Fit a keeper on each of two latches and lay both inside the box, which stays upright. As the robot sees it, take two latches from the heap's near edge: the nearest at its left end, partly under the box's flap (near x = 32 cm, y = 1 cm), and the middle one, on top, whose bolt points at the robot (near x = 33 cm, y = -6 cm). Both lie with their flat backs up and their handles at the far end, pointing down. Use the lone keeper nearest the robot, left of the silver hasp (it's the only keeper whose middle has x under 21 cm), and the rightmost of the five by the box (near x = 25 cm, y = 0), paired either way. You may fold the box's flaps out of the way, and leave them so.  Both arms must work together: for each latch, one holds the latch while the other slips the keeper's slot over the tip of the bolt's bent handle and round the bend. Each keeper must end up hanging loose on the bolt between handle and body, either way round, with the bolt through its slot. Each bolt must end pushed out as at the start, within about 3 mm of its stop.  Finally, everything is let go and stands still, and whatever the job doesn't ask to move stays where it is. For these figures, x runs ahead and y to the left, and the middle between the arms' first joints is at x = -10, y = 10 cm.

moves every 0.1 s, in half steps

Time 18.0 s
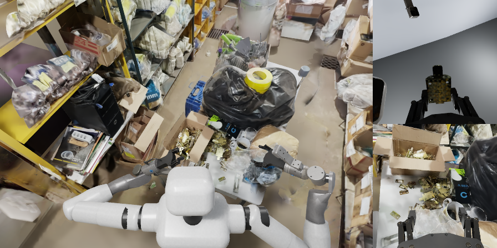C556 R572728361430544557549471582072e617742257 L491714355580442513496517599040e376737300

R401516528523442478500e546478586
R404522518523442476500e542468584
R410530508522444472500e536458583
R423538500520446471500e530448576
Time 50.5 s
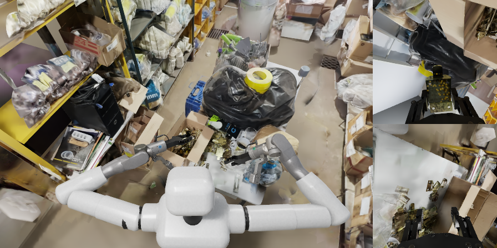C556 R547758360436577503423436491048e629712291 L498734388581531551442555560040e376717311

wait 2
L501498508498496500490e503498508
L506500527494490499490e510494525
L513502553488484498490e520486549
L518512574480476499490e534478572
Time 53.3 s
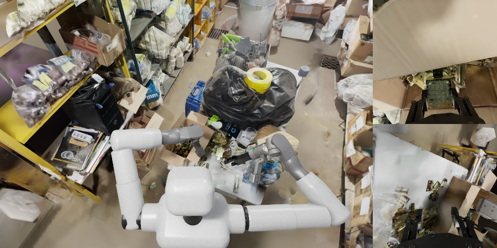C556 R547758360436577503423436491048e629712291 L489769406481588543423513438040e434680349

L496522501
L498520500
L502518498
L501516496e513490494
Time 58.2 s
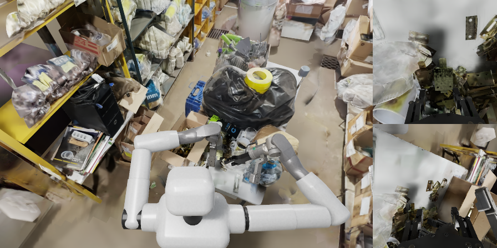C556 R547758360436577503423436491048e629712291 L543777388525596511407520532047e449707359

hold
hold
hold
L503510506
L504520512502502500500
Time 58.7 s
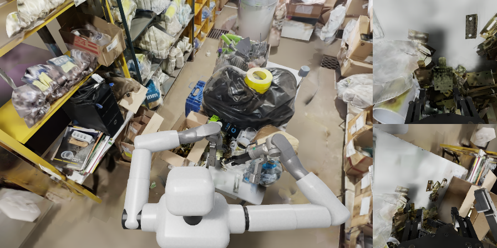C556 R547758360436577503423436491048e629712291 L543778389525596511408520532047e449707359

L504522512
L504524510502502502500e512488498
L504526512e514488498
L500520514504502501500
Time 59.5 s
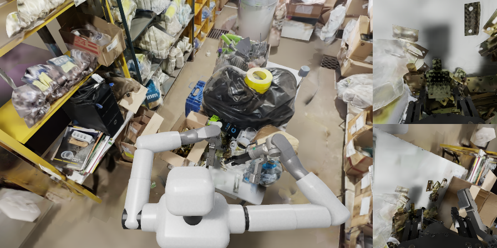C556 R547758360436577503423436491048e629712291 L544786394525596513408519534047e451709359

L505516505
L505516503
L504512501
L502508500500500502460
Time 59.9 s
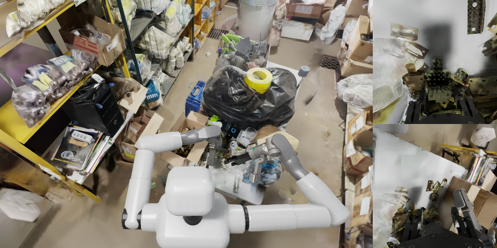C556 R547758360436577503423436491048e629712291 L545788394525596513408520534047e452710359

L500508500500500502460
L500504500500500500461
L500504500500500500461
L498504498500500500461
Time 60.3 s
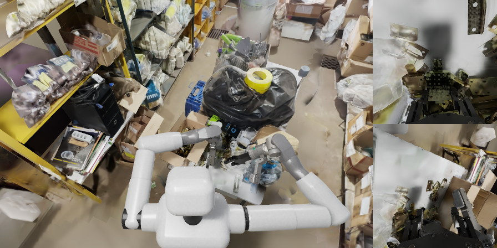C556 R547758360436577503423436491048e629712291 L545788395525596513408519534040e453710359

L495496497
L493486495
L496476490
L502468489
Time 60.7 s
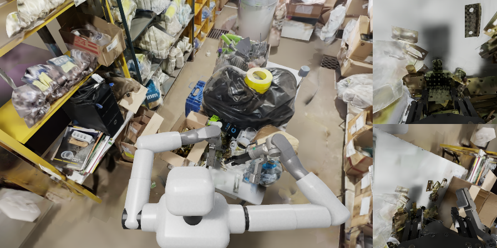C556 R547758360436577503423436491048e629712291 L544787393524596513408519534040e452708359

L506468487
L504468487
L504466487500502500490
L504466489
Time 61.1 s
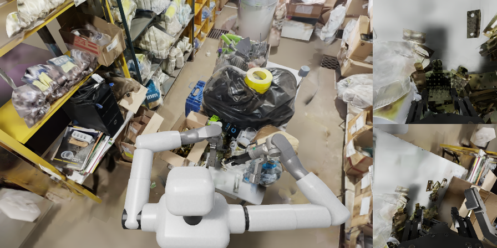C556 R547758360436577503423436491048e629712291 L544781390524596512408519534040e451705359

L509466491500500500490
L510468488e511466492
L513468490e513462490
L506478499
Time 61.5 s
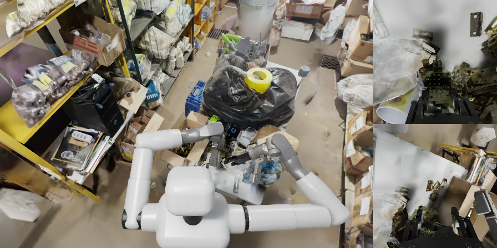C556 R547758360436577503423436491048e629712291 L546776388524596512408519534040e453701358

L504490499
L502496500
L500496500
L502496500
hold
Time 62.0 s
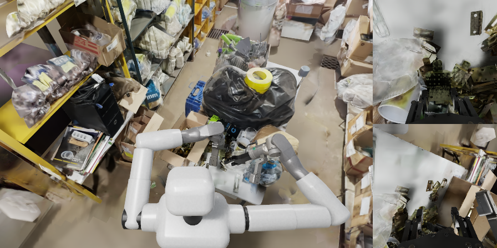C556 R547758360436577503423436491048e629712291 L546775388524596512408519534040e452700358

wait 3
L502498500500502498490e494504501
L506498497498504488490e475514506
L510494496498506474490e445530511
L507484495498506460490e417546511
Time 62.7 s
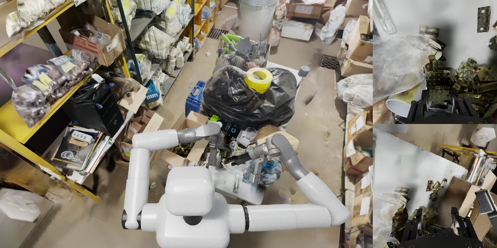C556 R547758360436577503423436491048e629712291 L548774388537592511412530537040e445704358

L507468493498506450490e396560507
L499450492503508443490e382572495
L486430490510508438490e371578478
L467412485516508437490e364578461
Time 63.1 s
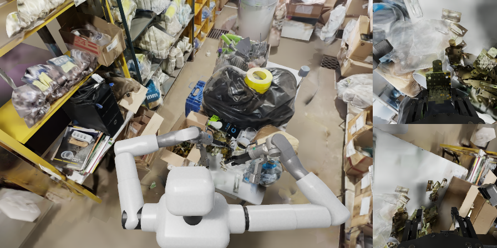C556 R547758360436577503423436491048e629712291 L547761387572569513434560545040e422717356

L450400478522510438490e367576442
L434396468528510445490e373566427
L424402455533508452490e385554415
L424412441536510462490e399540411
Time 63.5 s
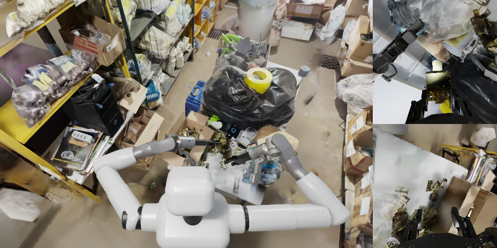C556 R547758360436577503423436491048e629712291 L535740381592533518463567564040e398728342

L430432430534510472490e417528412
L443450432529510481490e435516423
L458468442522508488490e454508441
L474484466513504494490e474502462
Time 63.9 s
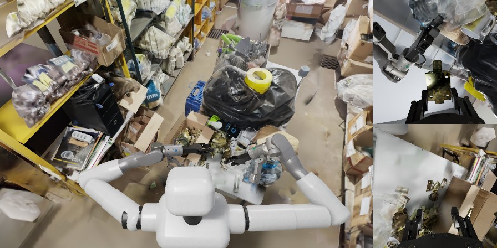C556 R547758360436577503423436491048e629712291 L525730369597518517476558578040e386732329

L490496485e489502483
L496502499
L498502500
hold
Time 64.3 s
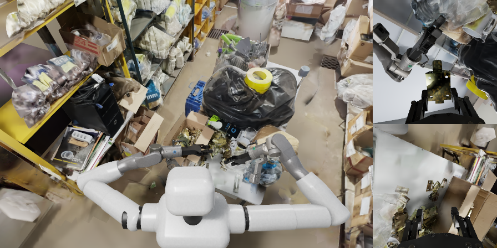C556 R547758360436577503423436491048e629712291 L524730368597517517476557579040e385732327

hold
L496498503502500498490e497498496
L491494506503500491490e490488489
L482488511506498485490e482476479
L466482516511494480490e475468468
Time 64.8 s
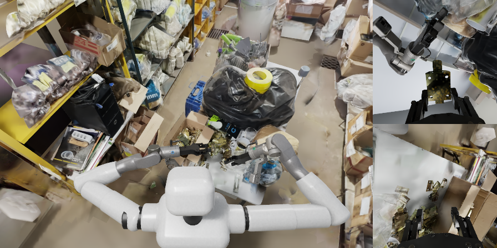C556 R547758360436577503423436491048e629712291 L522727369598508518481556581040e383729324

L451476512516494475490e471464456
L438470502522496470490e469462446
L425466490527498467490e470464440
L415464475531498469490e473470433
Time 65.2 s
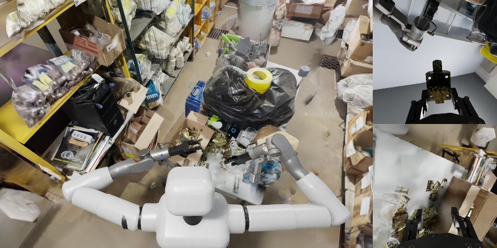C556 R547758360436577503423436491048e629712291 L509719367597481518492543590040e377722313

L412468459534498472490e477478431
L419474450534500474490e482484436
L431482448531502479490e487490447
L448490456524500486490e491494457
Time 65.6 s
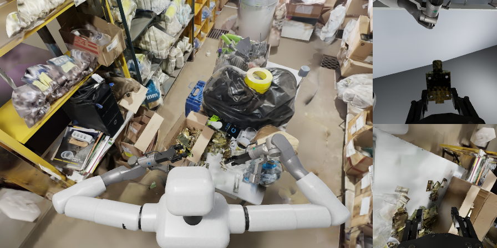C556 R547758360436577503423436491048e629712291 L493713357592461510498522598040e374719302

L467494473515500492490e495496470
L488498488506500497490e498498488
hold
hold
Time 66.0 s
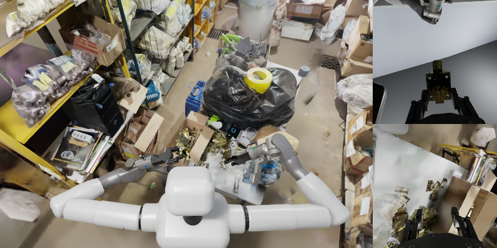C556 R547758360436577503423436491048e629712291 L491713355591459509499517598040e373719299

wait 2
R498500502e500498502
R493504507503496495500e498490512
R486510514507492491500e497478529
R479514522508488489500e493468544
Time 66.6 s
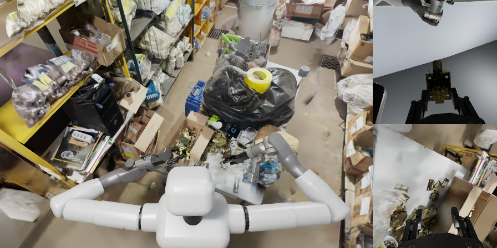C556 R545760362439579503421440486048e628709295 L491713355591459509499517598040e373719299

R474520528510484484500e487458557
R469524531513480482500e479450568
R462528530515474479500e471444573
R460530531517470477500e460440579
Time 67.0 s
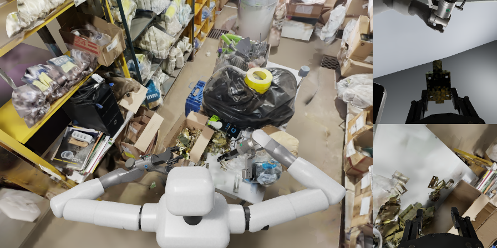C556 R539765368450586503418453467048e624699308 L491713355591459509499517598040e373719299

R456532529518464475500e451436583
R455534523518460475500e438434581
R455536519518456475500e429436576
R458540515516454473500e420438572
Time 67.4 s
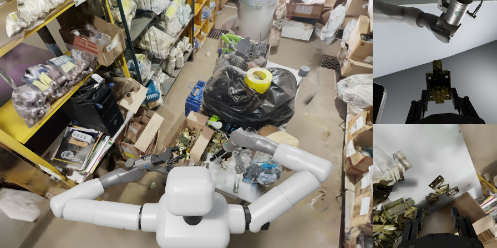C556 R530772373465594503426474439048e611687324 L491713355591459509499517598040e373719299

R461540506514450473500e413442567
R466540501512450474500e410448557
R473538496510452474500e410454547
R481536493508454474500e413462538
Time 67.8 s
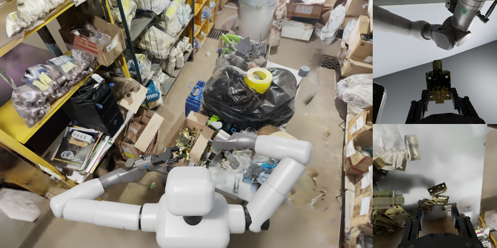C556 R524780373482598501449492414048e594677335 L491713355591459509499517598040e373719299

R489534492504456475500e418468531
R495528493502462477500e427476524
R497522494501470482500e440482516
R499516496502478486500e455486509
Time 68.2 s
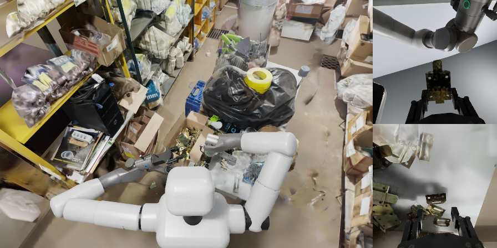C556 R522785371496600500471499404048e581673339 L491713355591459509499517598040e373719299

R502510498501486492500e472492504
R500504500500494498500e490496502
hold
hold
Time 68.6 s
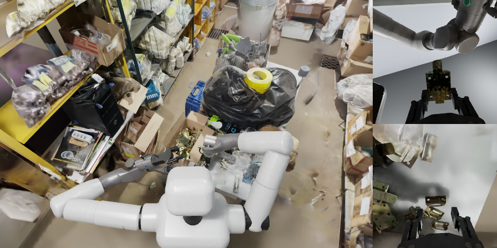C556 R522786371498600500476499403048e578672340 L491713355591459509499517598040e373719299

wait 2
R502510502
R504522499
R506520497
R503522495e513528516
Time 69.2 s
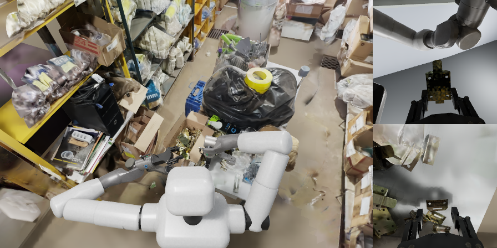C556 R523789372498600501476500403048e578674341 L491713355591459509499517598040e373719299

R500524498e515532518
R497520494
R498512498
R500510500
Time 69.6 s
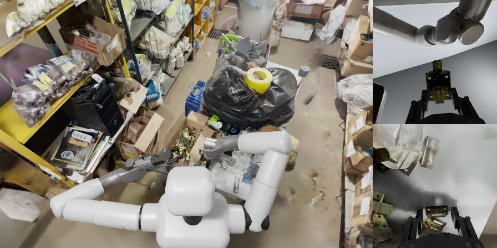C556 R523793371498600500476500403048e580677343 L491713355591459509499517598040e373719299

R498510500
R500510500e508518509
R500506500500502500460e509516507
R500504498500502500460
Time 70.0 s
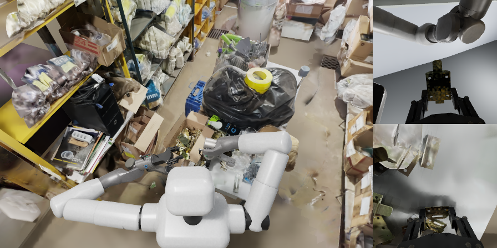C556 R523794371498600500475500403039e581679344 L491713355591459509499517598040e373719299

R502504500500500498462
R502504500500500500462
R502504500500500500462
R502492500
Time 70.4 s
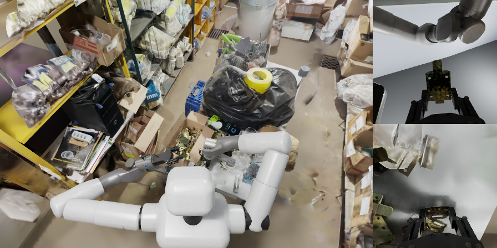C556 R523794371498600500475500403039e581679344 L491713355591459509499517598040e373719299

R502480498
R500482498
R498478500
R498474498
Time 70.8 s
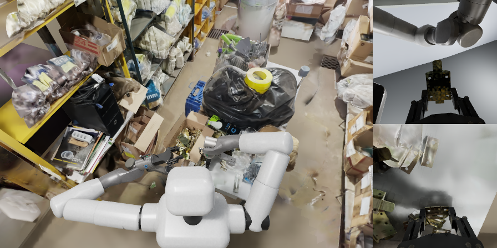C556 R523790371498600500475500403039e581677343 L491713355591459509499517598040e373719299

R498478500
R498478500
R498474498
R498480500
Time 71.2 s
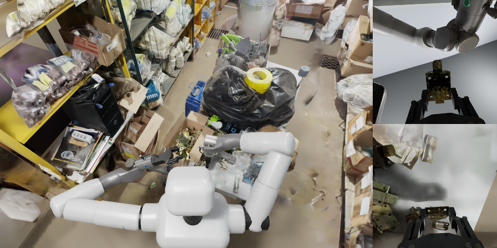C556 R523786371498600500475500403039e582675341 L491713355591459509499517598040e373719299

R498492500
Re493492497
Re493492497
hold
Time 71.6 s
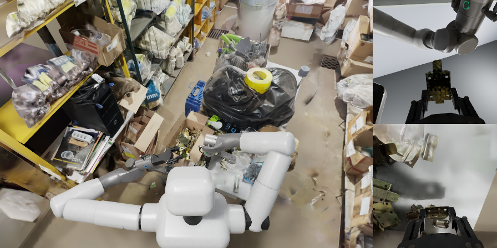C556 R523785372498600500475500403039e581674340 L491713355591459509499517598040e373719299

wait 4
R500498498e500498498
R499498496498504502490e504500497
R500496490495510505490e512500496
R500494488493516507490e519502493
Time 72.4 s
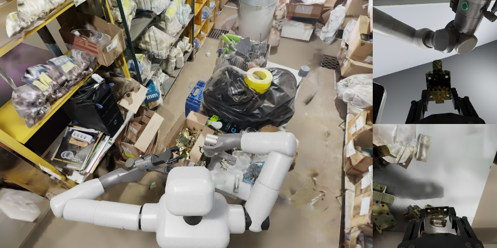C556 R522784370496600497470496405039e583674340 L491713355591459509499517598040e373719299

R501492484491520509490e523502490
R498490478488522512490e528504487
R498486476486526514490e532504485
R496482474484530515490e538506482
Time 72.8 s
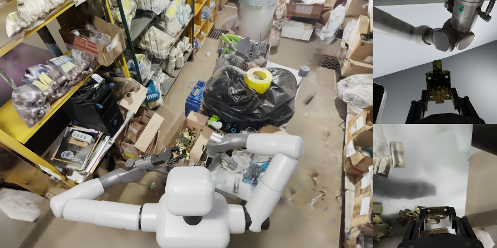C556 R521782364485598489455484412039e589675337 L491713355591459509499517598040e373719299

R492478473482532517490e539508480
R489474469481534519490e543510477
R487470470477536520490e547512474
R483466470475536522490e546514472
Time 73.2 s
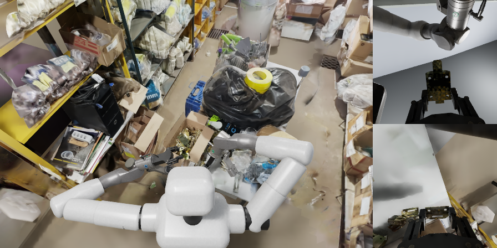C556 R518776357468592480439463430039e597677333 L491713355591459509499517598040e373719299

R483460470473538523490e548516468
R481454471474538525490e549518466
R479448473472536525490e547520464
R478442475470536525490e545522464
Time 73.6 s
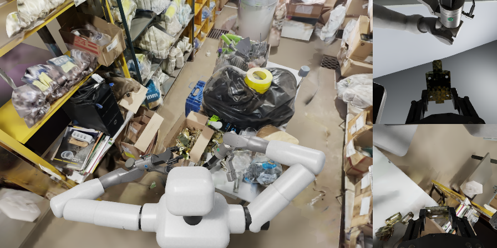C556 R513766351445579473432439458039e607681326 L491713355591459509499517598040e373719299

R478438479468534525490e545524462
R481432481466532528490e542526461
R483428482466530530490e542528459
R486424486466528530490e540530457
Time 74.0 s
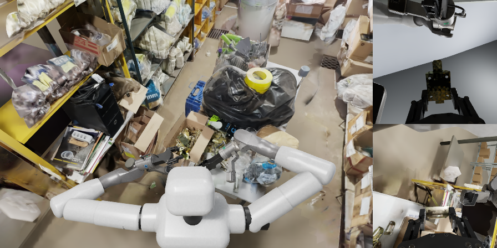C556 R508751347424558470442419491039e615686318 L491713355591459509499517598040e373719299

R488422488466526530490e536530458
R492420491468524529490e532530458
R497420494470520529490e528530461
R500422498472518529490e525530464
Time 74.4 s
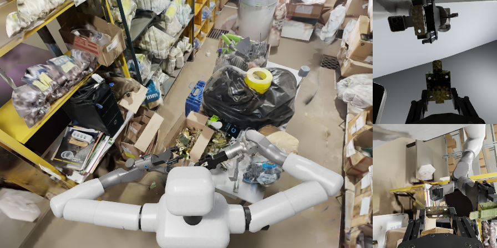C556 R506734345410533473461410520039e621692311 L491713355591459509499517598040e373719299

R504424499472514529490e523530466
R508428501474512526490e519530469
R512434502478510526490e517528469
R512438500481510523490e514524471
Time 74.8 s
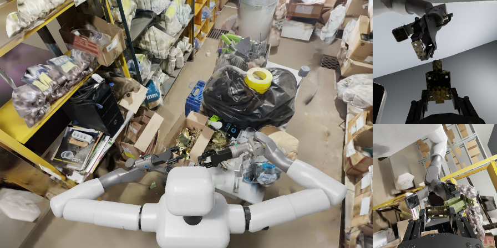C556 R508719345403510477481410539039e625698305 L491713355591459509499517598040e373719299

R512446500483508521490e512522474
R512456502486506516490e509520480
R512466502488504514490e506516487
R509474503492502511490e505510491
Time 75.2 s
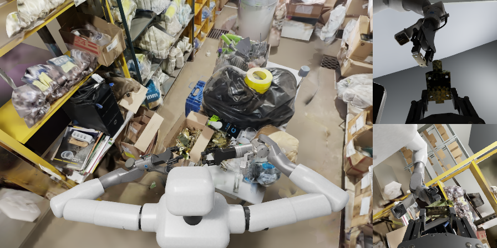C556 R510710346402496480494413548039e627701301 L491713355591459509499517598040e373719299

R506486501495500507490e503506495
R502496500e502504498
hold
hold
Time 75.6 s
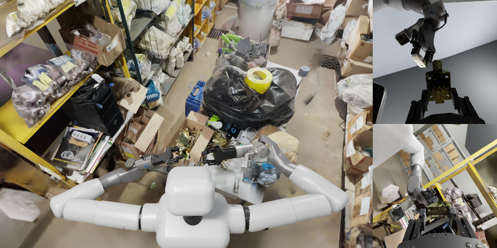C556 R510709345402494480495413549039e627702300 L491713355591459509499517598040e373719299

hold
hold
R500498500498500500490e500500500
R493494497490498504490e497498509
R487490492477494508490e495496519
